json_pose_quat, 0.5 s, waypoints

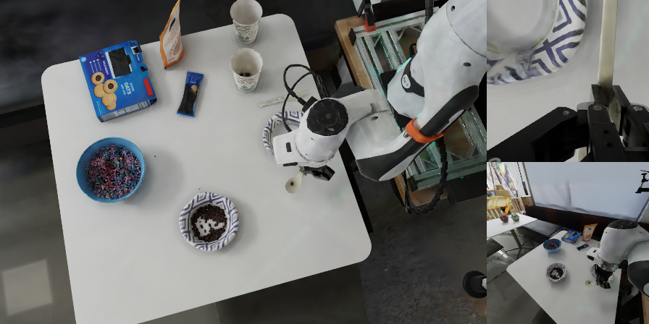R 363 143 83, -2 -1 -100, -60 80 0, 11. Camera 590 391 1126, -7 -28 -96, -97 26 0
{"arm": {"position": [0.363, 0.143, 0.083], "rotation": [0.011, 0.318, -0.948, 0.002], "gripper": 0.011}}

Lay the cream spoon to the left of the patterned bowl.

{"arm": {"position": [0.364, 0.156, 0.043], "rotation": [-0.003, 0.259, -0.966, -0.002], "gripper": 0.000}}
